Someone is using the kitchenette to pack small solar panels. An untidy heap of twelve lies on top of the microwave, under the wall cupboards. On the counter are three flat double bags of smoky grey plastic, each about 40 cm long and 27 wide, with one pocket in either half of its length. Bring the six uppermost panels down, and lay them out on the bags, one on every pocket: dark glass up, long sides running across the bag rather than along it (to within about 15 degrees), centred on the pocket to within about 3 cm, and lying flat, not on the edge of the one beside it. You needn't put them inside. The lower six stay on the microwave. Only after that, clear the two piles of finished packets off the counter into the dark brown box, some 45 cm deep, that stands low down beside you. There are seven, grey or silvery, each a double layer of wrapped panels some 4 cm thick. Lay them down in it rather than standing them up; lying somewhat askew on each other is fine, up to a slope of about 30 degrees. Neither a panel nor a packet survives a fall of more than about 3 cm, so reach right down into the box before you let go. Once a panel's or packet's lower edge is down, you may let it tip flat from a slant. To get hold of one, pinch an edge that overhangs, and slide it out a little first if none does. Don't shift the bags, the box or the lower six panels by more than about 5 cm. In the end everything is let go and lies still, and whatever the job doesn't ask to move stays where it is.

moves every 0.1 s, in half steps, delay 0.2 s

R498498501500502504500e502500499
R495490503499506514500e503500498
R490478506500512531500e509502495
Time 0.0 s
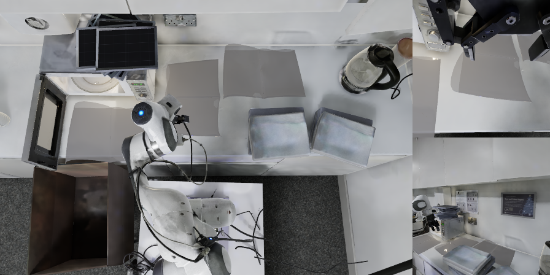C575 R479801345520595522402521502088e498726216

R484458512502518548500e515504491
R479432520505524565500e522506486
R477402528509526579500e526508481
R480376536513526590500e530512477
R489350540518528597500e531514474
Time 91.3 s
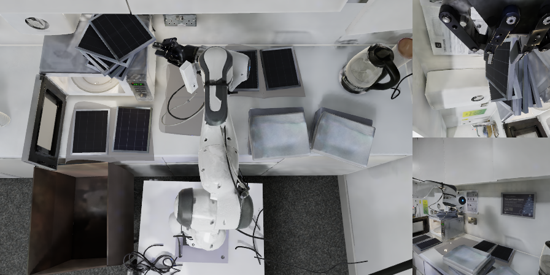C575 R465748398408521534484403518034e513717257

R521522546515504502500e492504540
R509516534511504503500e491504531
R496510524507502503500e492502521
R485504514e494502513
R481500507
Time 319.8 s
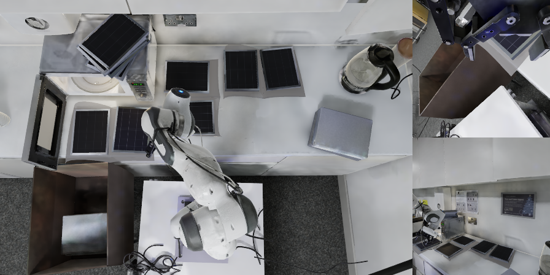C575 R455824319462580454453441435088e516717247

R547504553499500491500
R543506546499500491500
R543506546501500490500
R541506543500500488500
R539504540500500488500
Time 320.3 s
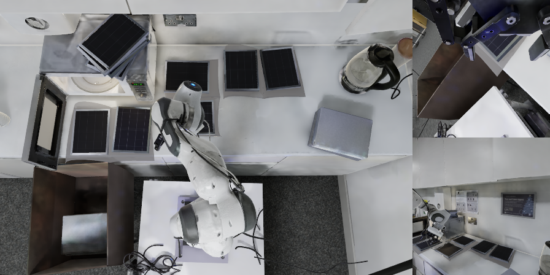C575 R463823325460580455451440437088e515717250

R535504537499498491500
R534504536499498491500
R533506534499498491500
R533506534501500490500
R529506532501498490500
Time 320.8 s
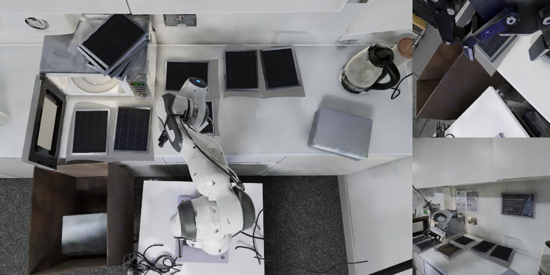C575 R467823328460580455451440437088e514717252

R524506527501498490500
R520506525500498488500
R519508523500498488500
R518508522498498489500
R518506522499498491500
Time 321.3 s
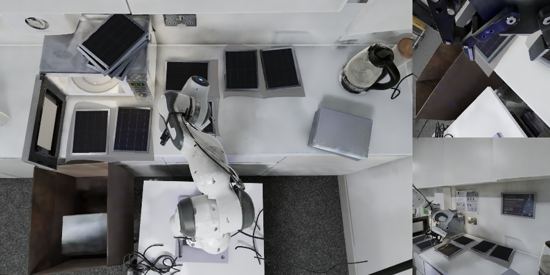C575 R469823330459580455450440438088e514717253

R514506519499498491500
R510504513499500494500
R504502507
hold
hold
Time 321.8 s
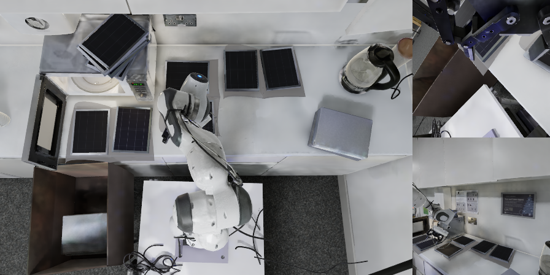C575 R471824333463581455449442437088e512716256

R498498497
R498498497
R498498497
R498498497
R498498497
R498498497
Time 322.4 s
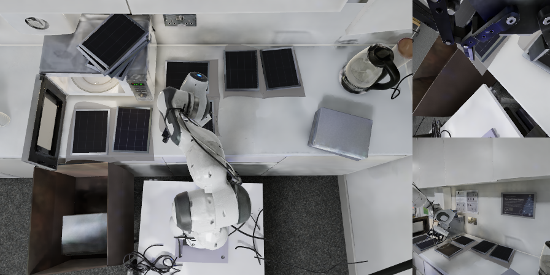C575 R471824333463581454448442437088e512716257

R498498497
R498498497
R498498497
R500500496
hold
R500502496
R500502496
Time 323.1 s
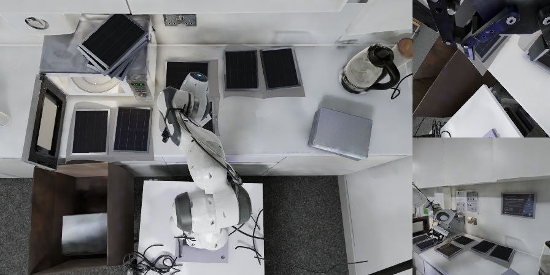C575 R471824333463581455448442438088e512716256

hold
hold
hold
hold
hold
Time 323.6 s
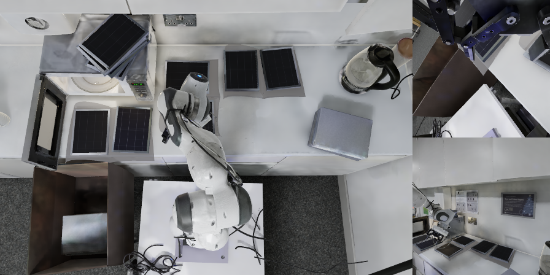C575 R471824332463581454448441438088e512716256

R505500511502502499500e498500504
R520498537505508497500e493500511
R547492577510516494500e484500524
R583486623514526489500e475500544
R621482665518534484500e468502569
R659482696521542480500e464508598
R699484716520546476500e470514622
R649496662512532481500e477514608
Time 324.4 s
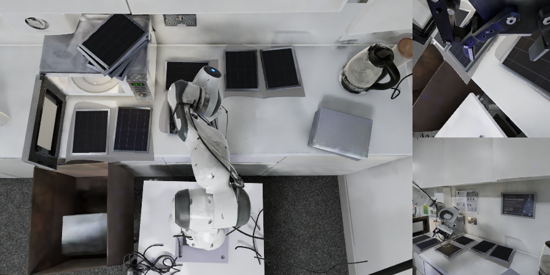C575 R484820347461586467437449442088e511717258

R678500663511536479500e491522623
R719500668513540475500e510532635
R679502634509532480500e513530612
R729500631511536479500e534540620
R777504625512542478500e561552625
